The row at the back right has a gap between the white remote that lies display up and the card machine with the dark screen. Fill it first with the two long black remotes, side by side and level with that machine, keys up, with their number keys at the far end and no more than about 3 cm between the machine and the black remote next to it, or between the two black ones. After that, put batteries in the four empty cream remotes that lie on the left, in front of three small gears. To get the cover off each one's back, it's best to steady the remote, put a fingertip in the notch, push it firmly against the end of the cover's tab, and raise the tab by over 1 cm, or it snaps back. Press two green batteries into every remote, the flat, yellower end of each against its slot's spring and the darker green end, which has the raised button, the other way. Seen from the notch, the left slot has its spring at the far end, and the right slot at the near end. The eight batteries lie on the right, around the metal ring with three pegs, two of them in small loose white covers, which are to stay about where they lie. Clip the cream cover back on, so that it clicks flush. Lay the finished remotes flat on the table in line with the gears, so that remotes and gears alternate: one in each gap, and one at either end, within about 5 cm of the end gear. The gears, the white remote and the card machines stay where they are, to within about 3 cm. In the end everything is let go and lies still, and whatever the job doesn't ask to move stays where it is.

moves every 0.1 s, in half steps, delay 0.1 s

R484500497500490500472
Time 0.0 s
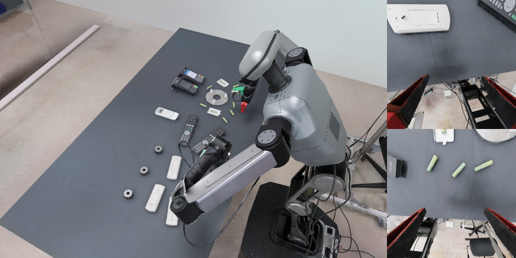C550 R574770516493600496540506591100 L533768414507598519549480585100

R469500491500480500472
R439500481500466500483
R416500473500454500500
R382498461501436503500
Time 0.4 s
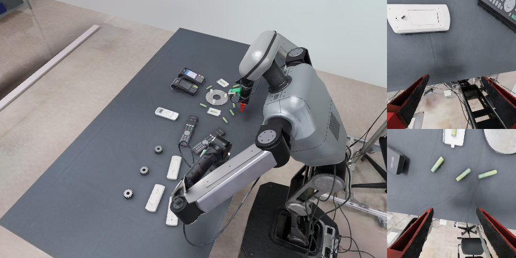C550 R567771514497600496520505598072 L533768414507598519549480585100

R362496452501424503500
R348494445501418503500
R346494442501416503500
R347494440501416503500
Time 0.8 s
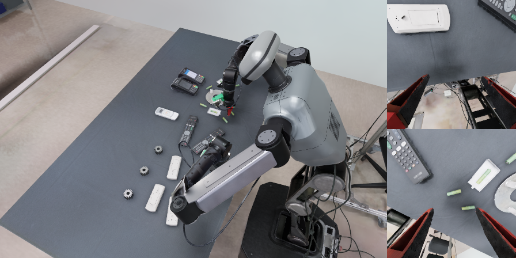C550 R541772509500600496465504594072 L533768414507598519549480585100

R350494439501418503500
R353494441503420503500
R360494441503422503500
R376496442501430503500
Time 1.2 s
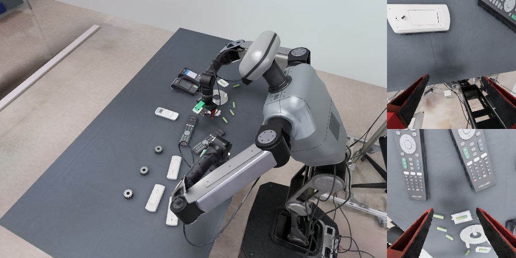C550 R514773502502600499419502559072 L533768414507598519549480585100

R390496445501438503500
R424514457501458503500
R449530463501474503500
R477532475499486502500
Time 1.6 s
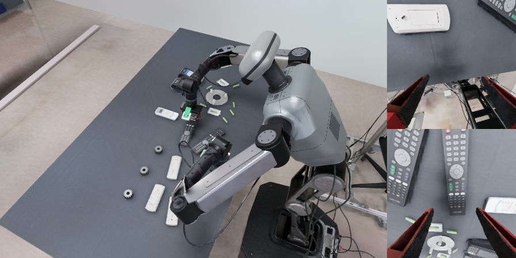C550 R498775496500600500405500530072 L533768414507598519549480585100

R496530482
R501516490
R500508494
R499502496
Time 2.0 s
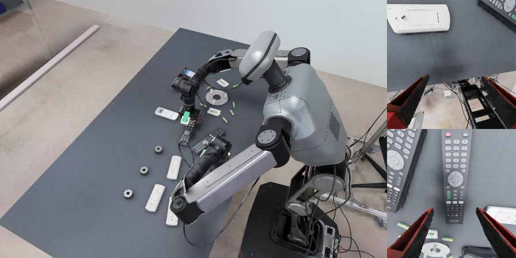C550 R497778495500600500404500529072 L533768414507598519549480585100

R499502496
R499502496
R498502495
R499500496
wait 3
R499510497
R498520499
R501538498
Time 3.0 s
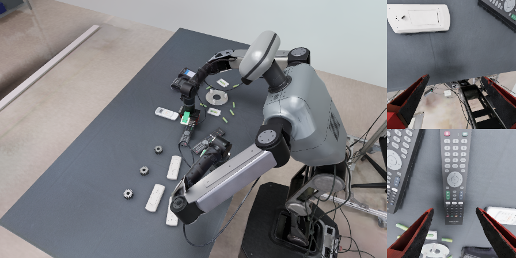C550 R497780495499600500404499529072 L533768414507598519549480585100

R501550498
R504554495
R506550494
R506536494
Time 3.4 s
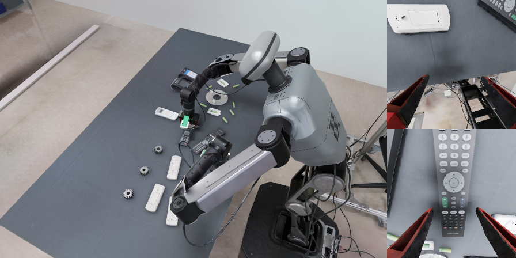C550 R497789495499600500404499529072 L533768414507598519549480585100

R503524497
R501512498
hold
hold
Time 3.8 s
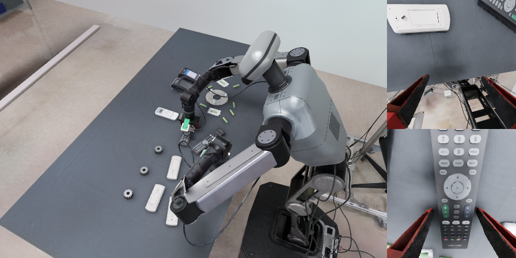C550 R497792495500600500404500529072 L533768414507598519549480585100

hold
R500500500500500500460
R500500500500500500460
R500500500500500500460
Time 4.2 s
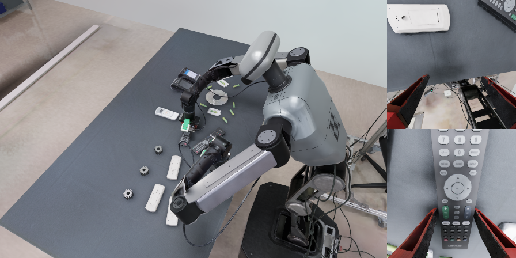C550 R497792495500600500404500529050 L533768414507598519549480585100

R500500500500500500460
R500500500500500500460
R500500500500500500460
hold
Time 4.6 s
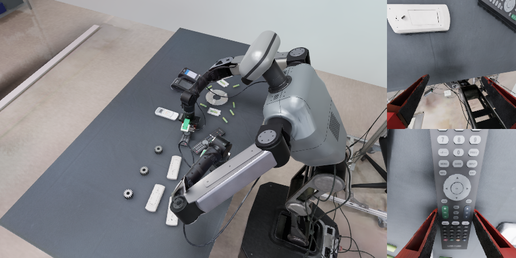C550 R497792495500600500404500529050 L533768414507598519549480585100

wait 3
R501486503
R501472503501502498490
R501450504
R494430506
R489420526501516503490
R485420550503534503490
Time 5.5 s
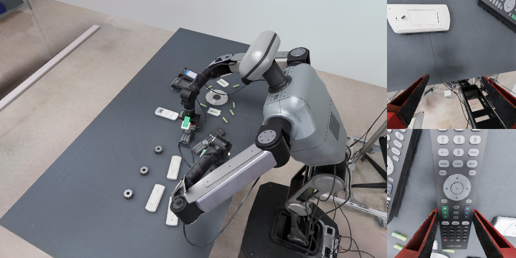C550 R498782493501600498405502532050 L533768414507598519549480585100

R477446590503560503490
R471470613503580503490
R474488629502590501490
R479492628502592501490
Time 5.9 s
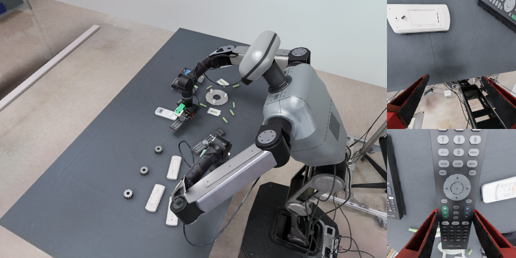C550 R494776510500600499432501574050 L533768414507598519549480585100

R478492626502592501490
R477492621500590500490
R478492619500588500490
R477490615501586503490
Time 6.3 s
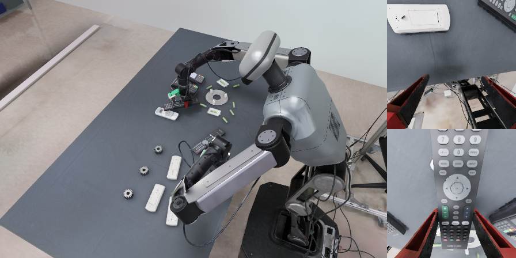C550 R490777532501600499490501599050 L533768414507598519549480585100

R478490598501576503490
R481490585499566502490
R485502561500550500490
R488512547500538500490
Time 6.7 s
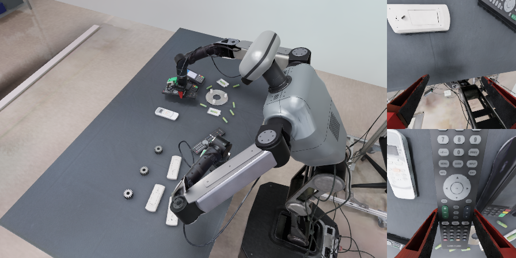C550 R487777550500600500536500593050 L533768414507598519549480585100

R492518518500518500490
R496520499
R498512493
R498504495
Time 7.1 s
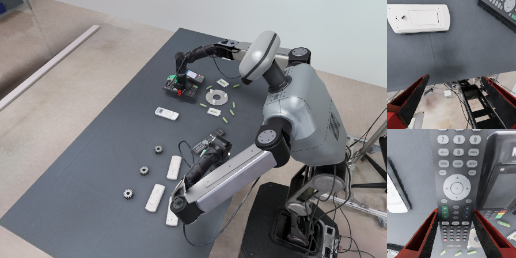C550 R486781552501600500544500590050 L533768414507598519549480585100

R497496501
R497494501
R497494501
R497494503
R497494503
R497496501
R497496501
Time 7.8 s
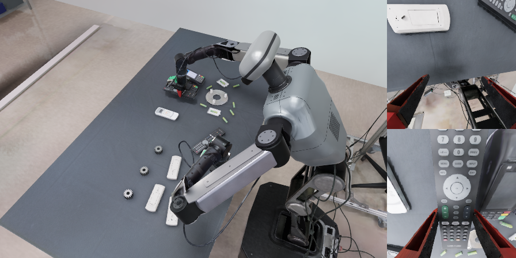C550 R486780552501600500544500590050 L533768414507598519549480585100

hold
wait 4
R499510502
R496520505
R497536503
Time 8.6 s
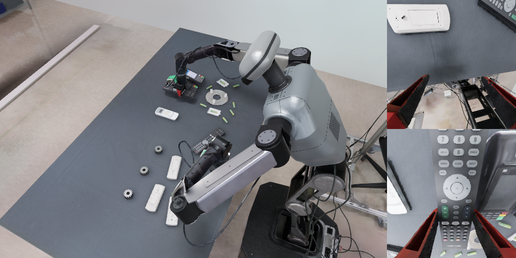C550 R485781554500600500544500590050 L533768414507598519549480585100

R499548497
R503552492
R503550491
R503540491
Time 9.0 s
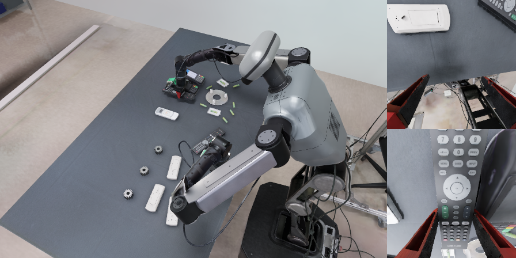C550 R485788555500600500544500590050 L533768414507598519549480585100

R501530490
R501518492
R502510494
R503506497
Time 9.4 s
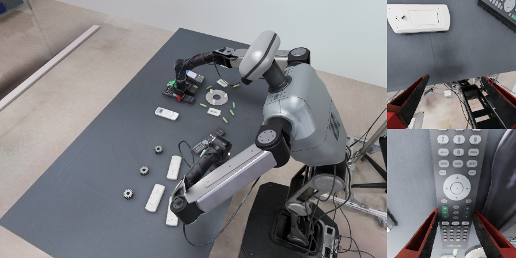C550 R485792554500600500544500590050 L533768414507598519549480585100

R503504497
R503506499
R503506499
R503504499
hold
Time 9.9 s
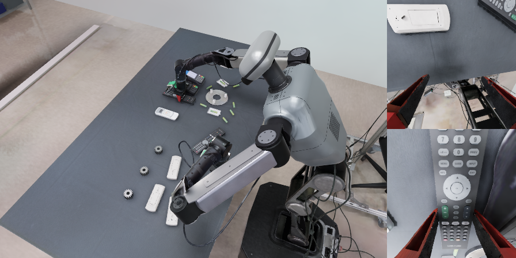C550 R485792554500600500544500590050 L533768414507598519549480585100

hold
R502502501500500500514
R502502501500500500509
R500500500500500500508
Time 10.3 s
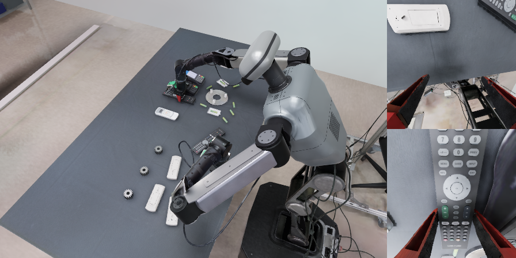C550 R485792554500600500544500590059 L533768414507598519549480585100

hold
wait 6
R502488501
R502476501
R501462504
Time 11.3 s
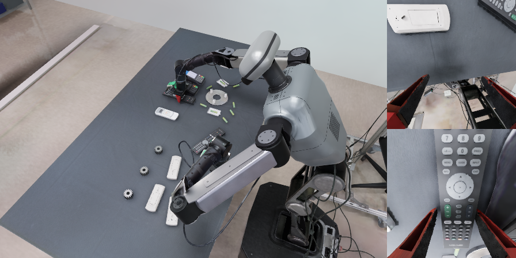C550 R485791552500600499543500590059 L533768414507598519549480585100

R502452513
R503432510
R504414506499498502500
R523428466501480504500
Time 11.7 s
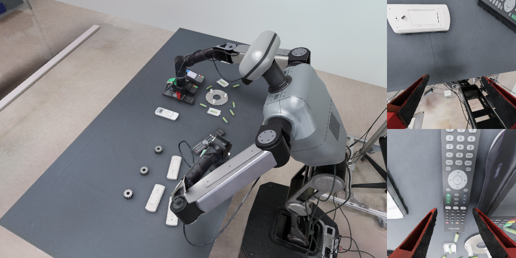C550 R486780551501600499542500591059 L533768414507598519549480585100

R543450430502464505500
R563482403503454503500
R572500398501452503500
R572506390501452503500
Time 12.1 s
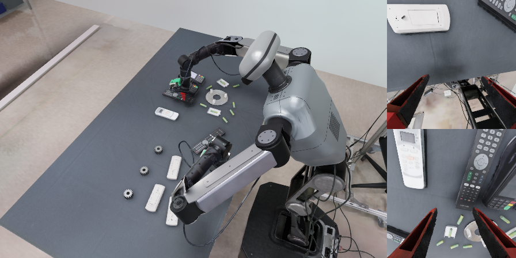C550 R494773533496600500515500599059 L533768414507598519549480585100

R574506386499452502500
R570504385499450502500
R569504382499450502500
R568504378499448502500
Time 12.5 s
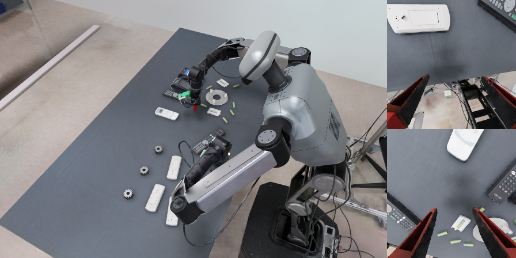C550 R507773512494600499482500598059 L533768414507598519549480585100

R568504371497446503500
R564504372497448503500
R564504376497450501500
R556506388497456501500
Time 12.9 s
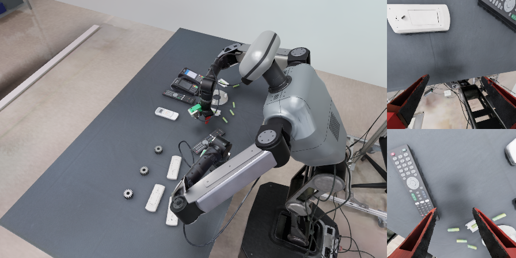C550 R519773490492600496451499587059 L533768414507598519549480585100

R551508397497460501500
R537522430497472501500
R525536452498482499500
R516536478499494497500
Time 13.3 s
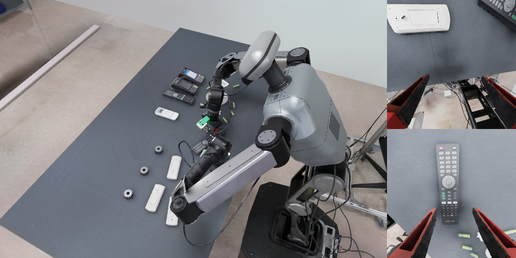C550 R525776475491599493434499575059 L533768414507598519549480585100

R510530491
R504516499
R502506501
hold
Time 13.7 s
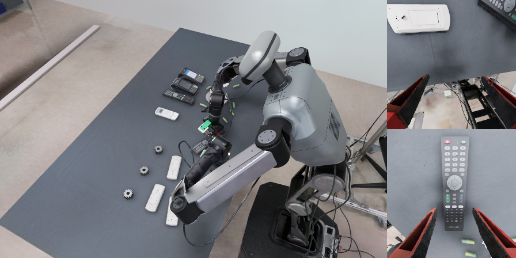C550 R526780474492599493434500575059 L533768414507598519549480585100

hold
hold
R501510503500500500512
R501518503500500500512
R502534501500500500508
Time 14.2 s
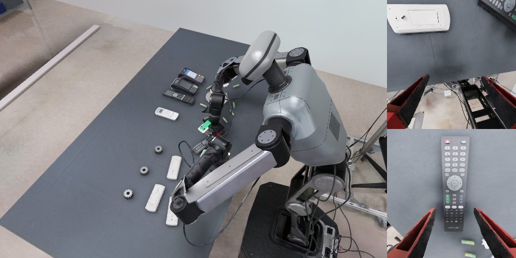C550 R526781475492599493434500575070 L533768414507598519549480585100

R503544499
R506546496
R506542494
R506530494
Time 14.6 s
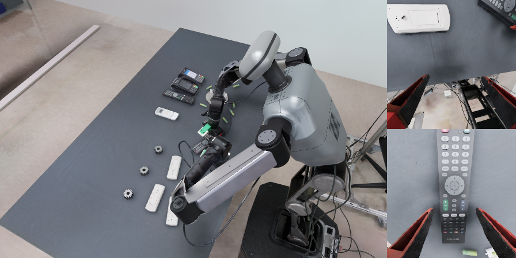C550 R526789475491599493433499575071 L533768414507598519549480585100

R506522496
R503512497
R501506498
hold
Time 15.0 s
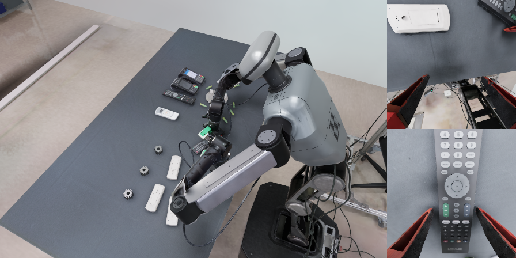C550 R527791475492599493434500575071 L533768414507598519549480585100

hold
R498500499500500500460
R498500499500500500460
R501500498498500499460
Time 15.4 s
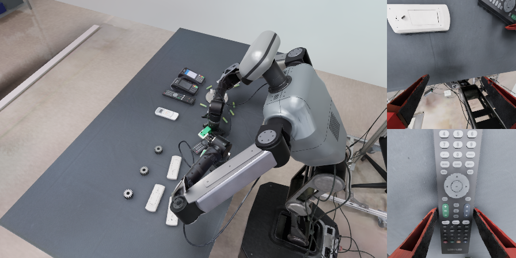C550 R526792475492599493434500575050 L533768414507598519549480585100

R501500498498498499460
R501500498500500500460
R500500500500500500460
hold
